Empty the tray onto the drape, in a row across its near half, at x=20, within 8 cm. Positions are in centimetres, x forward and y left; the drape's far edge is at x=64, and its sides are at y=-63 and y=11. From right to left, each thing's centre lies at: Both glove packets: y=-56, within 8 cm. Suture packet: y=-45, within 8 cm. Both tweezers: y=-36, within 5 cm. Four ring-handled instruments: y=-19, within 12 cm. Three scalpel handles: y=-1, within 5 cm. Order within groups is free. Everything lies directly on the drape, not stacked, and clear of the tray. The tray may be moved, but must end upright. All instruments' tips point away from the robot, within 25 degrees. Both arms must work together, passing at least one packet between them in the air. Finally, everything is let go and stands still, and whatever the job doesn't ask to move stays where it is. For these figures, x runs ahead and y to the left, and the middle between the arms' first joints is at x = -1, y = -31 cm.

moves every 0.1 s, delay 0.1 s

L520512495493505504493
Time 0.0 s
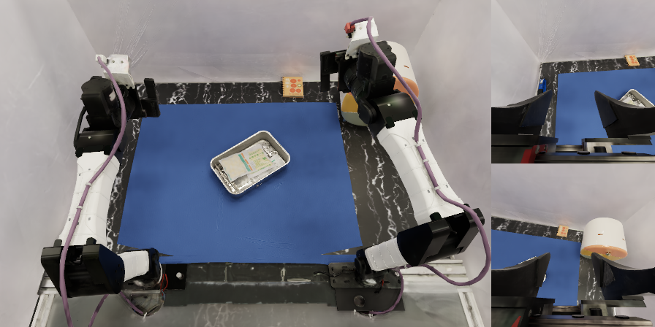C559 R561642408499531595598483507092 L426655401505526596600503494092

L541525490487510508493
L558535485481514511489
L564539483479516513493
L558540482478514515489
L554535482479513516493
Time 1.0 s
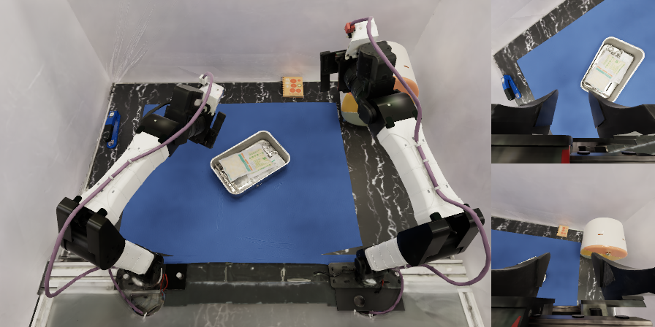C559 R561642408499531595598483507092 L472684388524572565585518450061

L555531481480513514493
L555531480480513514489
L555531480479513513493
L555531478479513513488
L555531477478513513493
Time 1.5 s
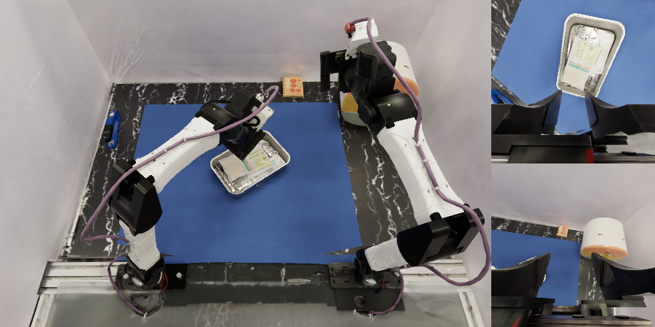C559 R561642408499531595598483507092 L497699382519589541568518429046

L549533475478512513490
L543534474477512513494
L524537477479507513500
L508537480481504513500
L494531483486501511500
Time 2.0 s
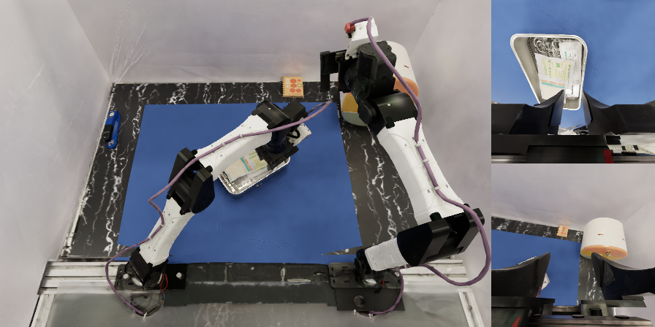C559 R561642408499531595598483507092 L515716377508598519555511417036

L492522486490500507500
L495508491494500503500
L497502493496500501500
L497501493496500501500
L497501493497500501500
L497501493497500501500
L497501493497500501500
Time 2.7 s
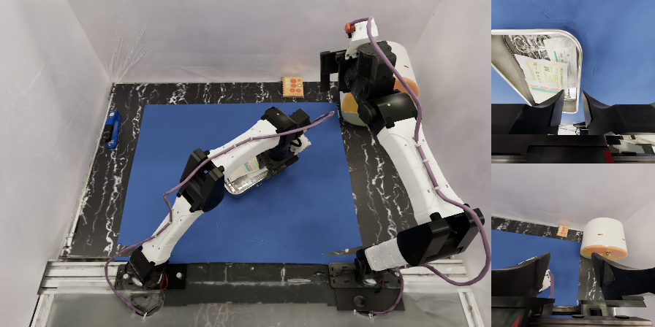C559 R561642408499531595598483507092 L514722375502599513554509417036

L498499494
L499498495
L498498496
L498498497
L499498499
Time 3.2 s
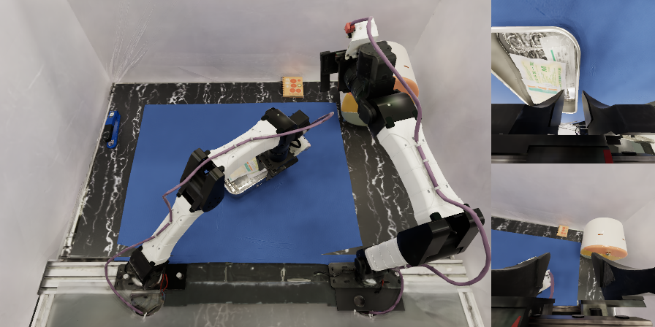C559 R561642408499531595598483507092 L514722374502599511554508416036

L499497499
L500497500
L501497501
L501497501
L501497501
L501497501
L501497501
L501497501
L501497501
L501497501
L501497501
L500497501
L500497501
L500497501
L502505499500500500494
L504512497500500500494
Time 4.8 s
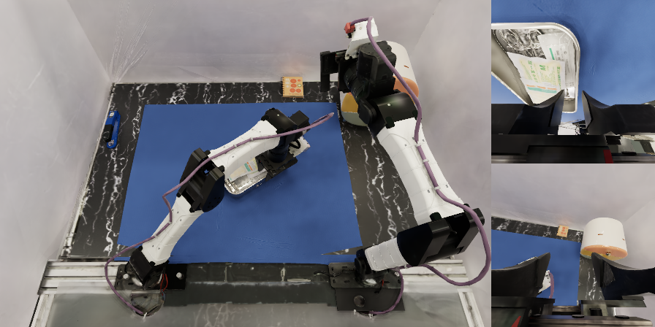C559 R561642408499531595598483507092 L513722374502599510554508416034

L503517498
L502520499
L504515501501500499470
L505509502501500498470
L505505502501500498481
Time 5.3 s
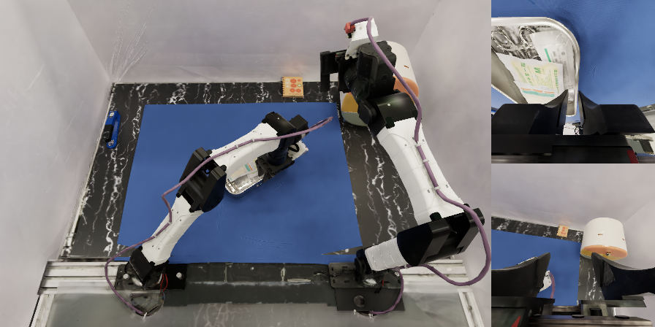C559 R561642408499531595598483507092 L513726372501600508555507416005

L504504504
L504504504
L504504504
L499503504502502499496
L494503504502504499496
L488503504502505499496
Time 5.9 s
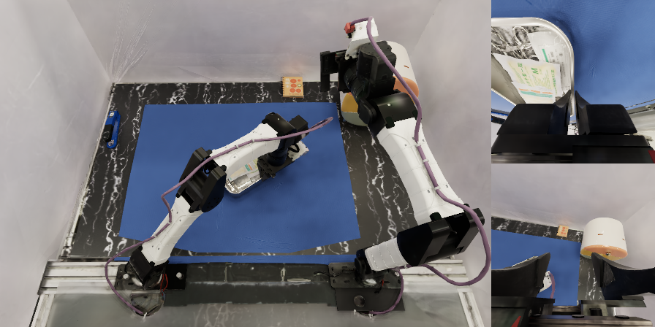C559 R561642408499531595598483507092 L512726372502600509554507416005

L483503503501507500496
L477503503501510500496
L471502505500512501496
L464502506500515501496
L460502507499516502496
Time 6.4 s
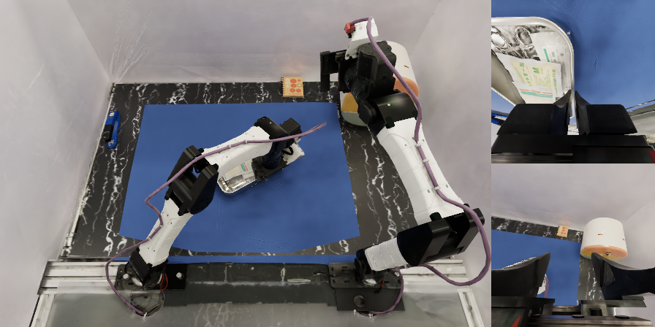C559 R561642408499531595598483507092 L506727371504599510546507411005

L457502506499517502496
L457502506499517502496
L457501505499518501496
L457501504499518502496
L456501504499519502496
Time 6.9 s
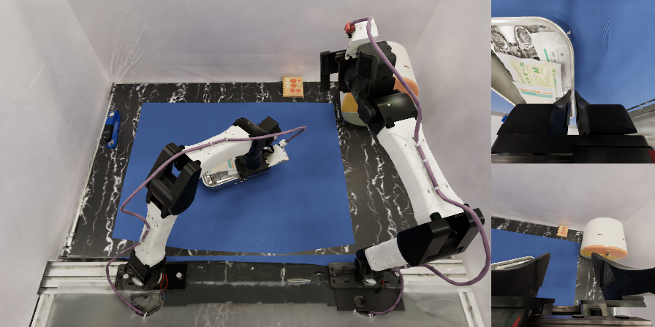C559 R561642408499531595598483507092 L492727373507599509529507405005

L457501503499519502496
L457501502499519502496
L457501502499519502496
L458501502499519501496
L460501501499519501496
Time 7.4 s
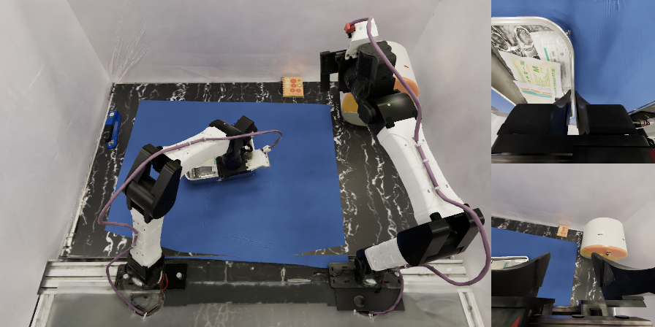C559 R561642408499531595598483507092 L477727374508599509511508401005

L464500501499518501496
L468500501499516501496
L474500501498514501496
L477500501499512501496
L479500501499511501496
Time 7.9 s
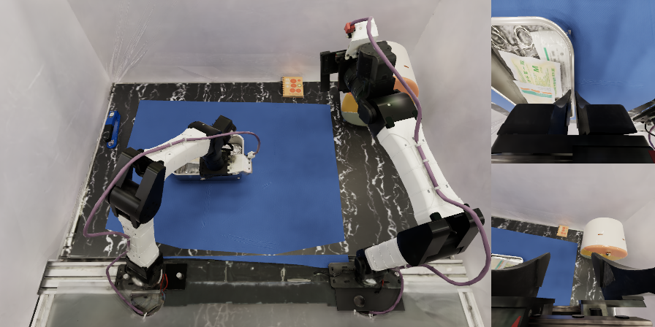C559 R561642408499531595598483507092 L465726374509599507495507400005

L480501500499510501496
L480500500498510501496
L481500500498509501496
L486500500498507501496
L490500498498505501496
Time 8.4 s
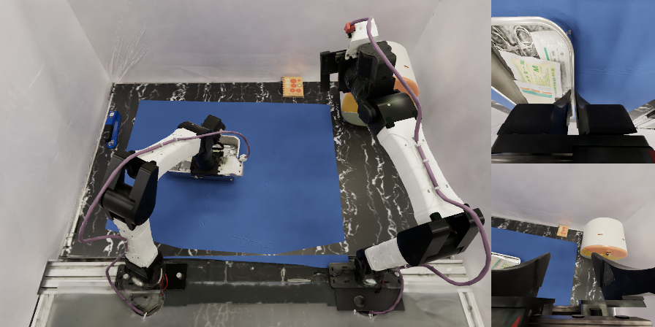C559 R561642408499531595598483507092 L459726375509599506486508401005

L498501498498504500496
L503502497498503500496
L503501497498503500526
L503501497498503501526
L501502498498502501523
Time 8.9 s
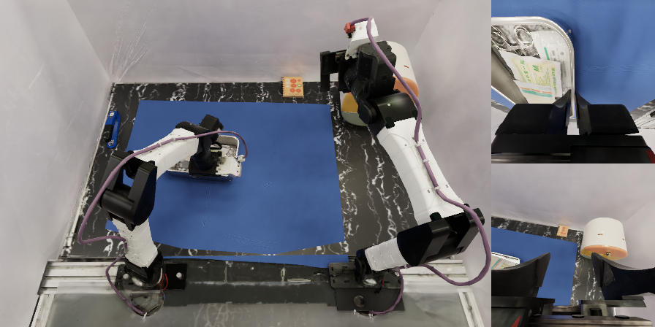C559 R561642408499531595598483507092 L459726375509599507486508401028

L501502498
L501503498498502501500
L501502498498502501500
L501502498
L500502498
L499502498
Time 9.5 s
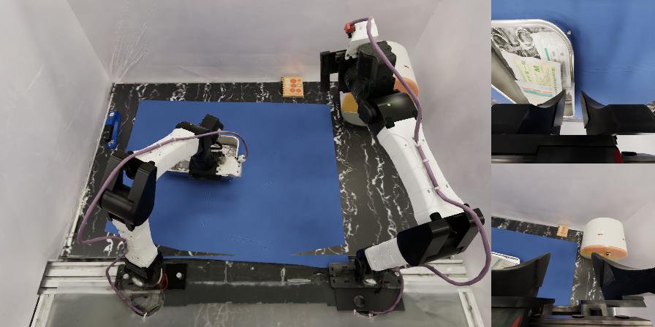C559 R561642408499531595598483507092 L460726375510599507485508402029

L499502499
L499502499
L500502499
hold
hold
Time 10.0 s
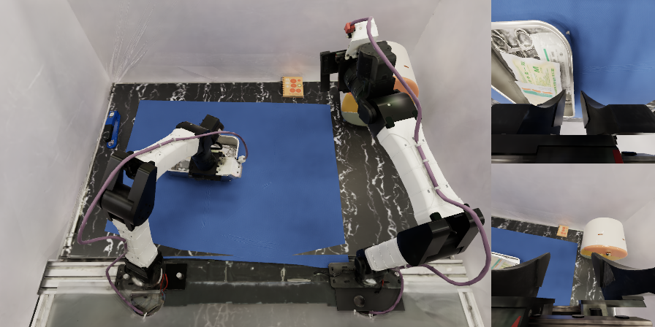C559 R561642408499531595598483507092 L459726375509599506484507402029

hold
hold
hold
hold
R499521492495511505491 L500490500
R497543485490522509491 L500481500
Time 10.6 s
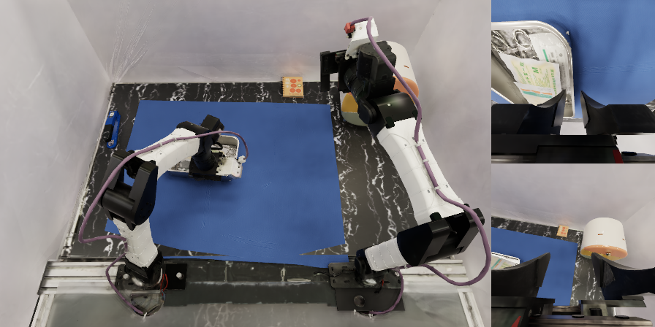C559 R561643408499531595598483506090 L459726375509599505484507402029

R497562478486533513484 L500473500
R502566473484540515490 L499468499
R509565473485545516484 L497469494499500499500
R512569474484548516490 L495470490499500497500
R511575472483548515484 L492477483498501494500
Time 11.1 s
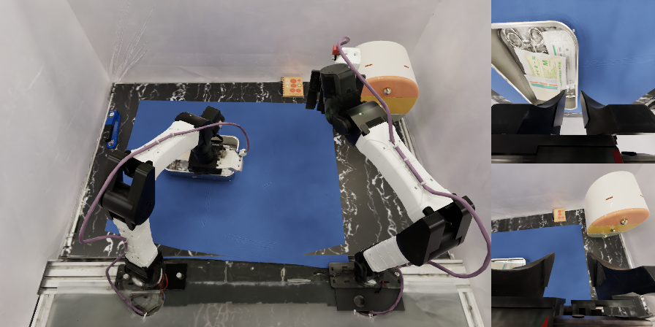C559 R555666399524551583596498473066 L460718376509600505483506402029

R510576470483548514490 L490481478498502490500
R510569468484548513484 L488488474497503484500
R508561468486548513490 L484497469494504480500
R507558467487548513484 L484505465491506477500
R506558466487547512490 L488508465491508474500
